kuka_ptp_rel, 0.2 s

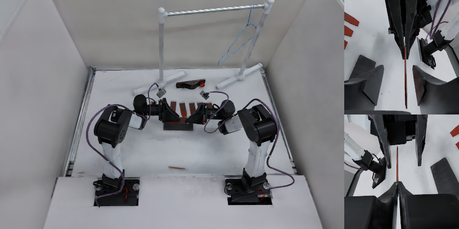R joints 18 115 41 79 -69 51, 298 -30 130, 4 100 3, 67 -1 -74, 2. L joints -18 115 48 67 72 -42, 315 23 131, 0 -100 0, -73 0 69, 47. Camera -162 53 978, 50 -1 -87, -1 -100 0

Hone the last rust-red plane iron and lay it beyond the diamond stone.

R: PTP_REL {A1 -0.01, A2 -0.07, A3 0.03, A4 -0.15, A5 -0.08, A6 0.32}
R: GRIP(0.0)
L: PTP_REL {A1 0.00, A2 0.02, A3 0.38, A4 0.21, A5 0.04, A6 -0.36}
L: GRIP(31.9)
